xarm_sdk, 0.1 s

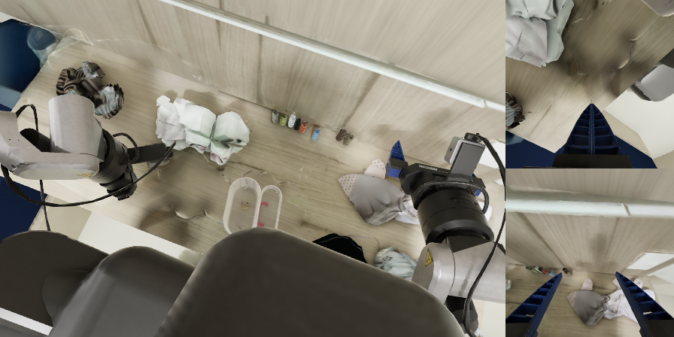R 432 -222 256, 80 11 -59, 14 -99 -1, 102. L 188 347 122, 0 0 -100, -75 -66 0, 0. Camera 120 20 906, 24 9 -97, 36 -93 0
right.set_servo_cartesian([432.4, -221.6, 255.9, -179.2, -54.0, 7.1])
right.set_gripper_position(850)
left.set_servo_cartesian([188.5, 347.2, 121.9, 179.9, -0.2, -48.6])
left.set_gripper_position(1)

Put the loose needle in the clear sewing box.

left.set_servo_cartesian([192.6, 334.5, 117.8, 179.3, -0.3, -49.6])
left.set_gripper_position(0)
